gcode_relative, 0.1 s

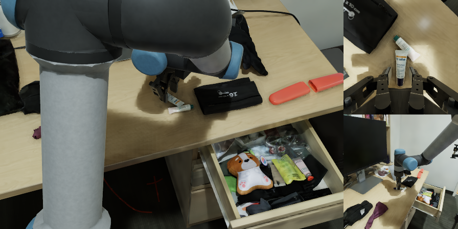R 520 -184 31, 0 0 -100, -60 80 0, 38. Camera -194 32 851, 60 -19 -78, -30 -95 0

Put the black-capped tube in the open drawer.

G91 G1 X0.1 Y-0.1 Z-1.0 A0.0 B0.0 C0.0 S38.1
